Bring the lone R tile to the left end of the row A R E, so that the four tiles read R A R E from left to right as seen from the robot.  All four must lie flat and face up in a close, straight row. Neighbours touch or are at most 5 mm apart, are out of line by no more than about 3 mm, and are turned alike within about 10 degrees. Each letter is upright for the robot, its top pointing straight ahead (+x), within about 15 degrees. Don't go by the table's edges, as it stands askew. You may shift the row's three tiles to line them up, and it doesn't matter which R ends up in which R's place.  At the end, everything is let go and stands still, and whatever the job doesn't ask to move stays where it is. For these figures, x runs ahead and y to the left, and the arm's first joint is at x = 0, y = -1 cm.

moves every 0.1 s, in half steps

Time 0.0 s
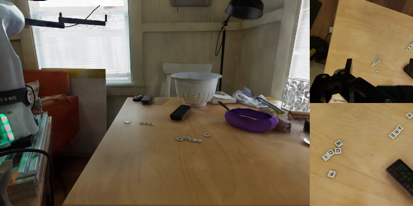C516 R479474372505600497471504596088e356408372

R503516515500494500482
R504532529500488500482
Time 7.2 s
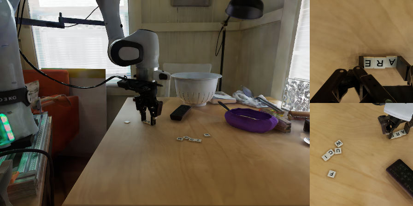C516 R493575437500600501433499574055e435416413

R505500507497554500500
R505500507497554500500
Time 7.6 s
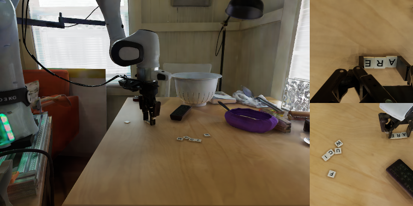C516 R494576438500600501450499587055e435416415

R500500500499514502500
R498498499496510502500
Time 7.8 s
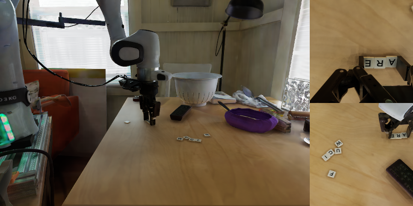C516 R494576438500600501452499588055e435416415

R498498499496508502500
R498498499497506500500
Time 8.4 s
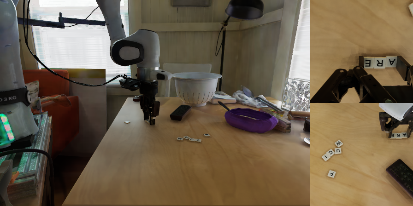C516 R494575438500600500455500589055e434416416

hold
hold
R498502499
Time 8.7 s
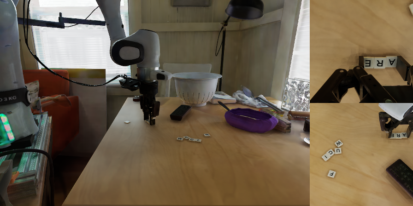C516 R494575438500600500455500589055e434416416

R498506499
R498504499
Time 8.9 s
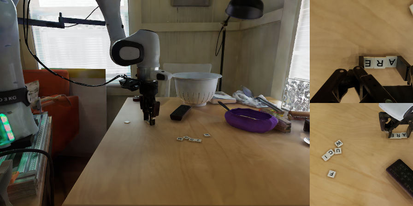C516 R494576438500600500455500589055e434417416

hold
R502502501500500500516
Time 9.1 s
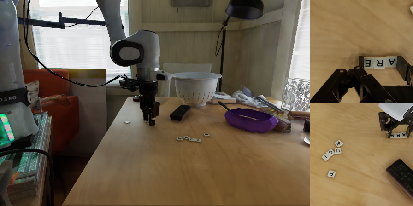C516 R494576438500600500455500589056e434417416

R502502501500500500516
R502500501500500500514
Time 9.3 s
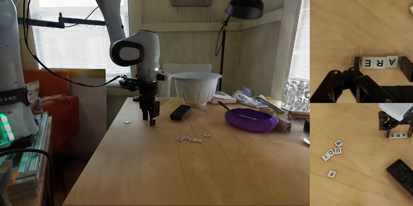C516 R494576438500600500455500589069e434417417

hold
R502484501
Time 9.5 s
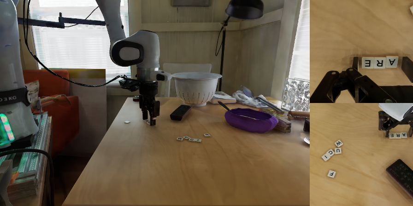C516 R494576438500600500455500589071e434417417

R499468502
R482436503502484501500
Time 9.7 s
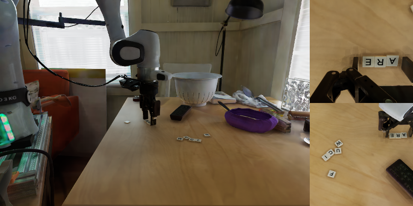C516 R494575438500600499454501589071e433416416

R462406505502468501500
R427400510503452500500
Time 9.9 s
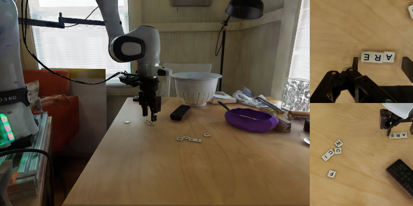C516 R494570438500600498448501585071e430413414

R393404510504440501500
R373442506504436501461
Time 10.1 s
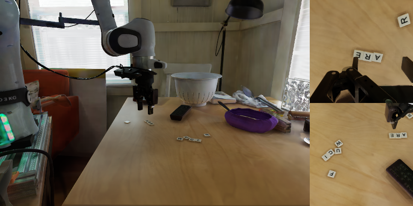C516 R488565440500600498436501577069e425409410

R371476502505434504461
R400510498504442501464
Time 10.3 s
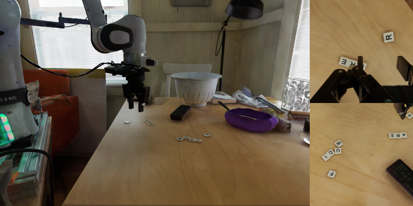C516 R479563441498600498425500567052e421406407

R434532498506450499474
R467534496505466497484
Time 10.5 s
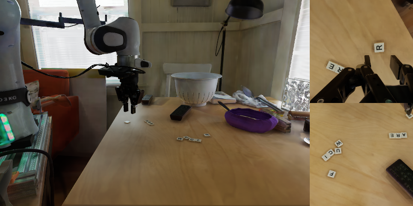C516 R473565441498600498418499557034e420406408

R487530497505480497494
R500518497505490497500
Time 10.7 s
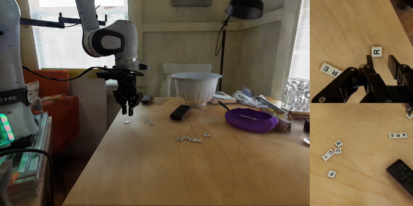C516 R472568441498600498416499554031e421407409

R504510498505494497500
R506502499505496497500
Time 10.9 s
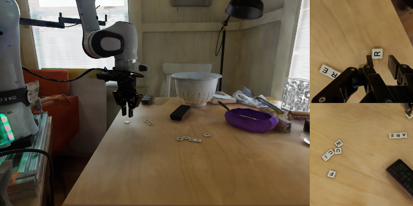C516 R472569440498600498415499553031e422407409

R504500501505496497500
R504498501505496497500
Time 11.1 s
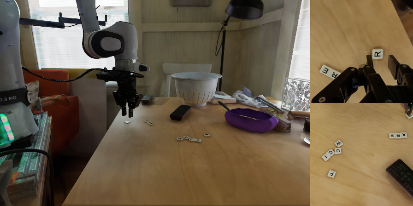C516 R472569440498600498415499553031e422408409

R504498501505496497500
R503500500
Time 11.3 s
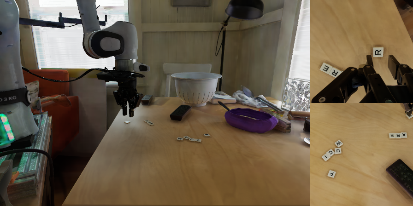C516 R473568441499600499415499552031e422408409

hold
hold
